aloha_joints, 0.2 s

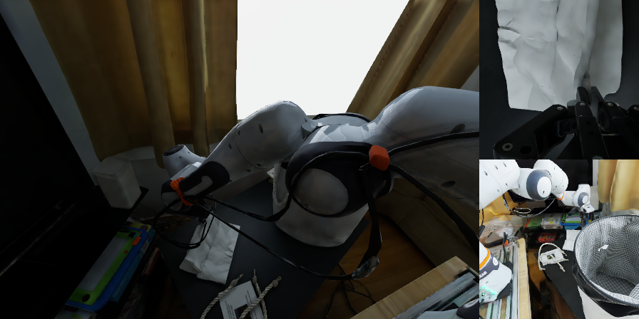R joints 33 81 1 -55 -7 125 73, 579 366 125, -13 -17 -98, 57 79 -21, 9. Camera 102 417 794, 74 -31 -60, -35 -94 6
[0.579, 1.419, 0.023, -0.954, -0.127, 2.174, 1.278, 0.10]

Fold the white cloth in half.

[0.576, 1.412, 0.022, -0.962, -0.130, 2.170, 1.275, 0.00]
